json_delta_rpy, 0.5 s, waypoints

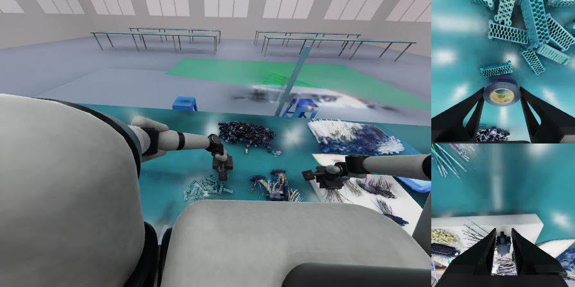R 347 -483 59, -2 -17 -99, 100 -7 -1, 29. L 445 21 28, 8 -2 -100, 1 100 -2, 63. Base. Camera 61 62 650, 69 0 -73, 2 -100 1

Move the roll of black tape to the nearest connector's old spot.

{"right": {"position": {"x": -0.6, "y": 30.0, "z": 80.0}, "rotation": {"roll": -0.5, "pitch": 0.5, "yaw": -1.1}, "grip": 0.94}, "left": {"position": {"x": -11.4, "y": 69.8, "z": 50.0}, "rotation": {"roll": 1.3, "pitch": -0.6, "yaw": 0.1}, "grip": 0.26}, "base": {"forward": -0.8, "left": 0.5, "turn_left": 0.0}}
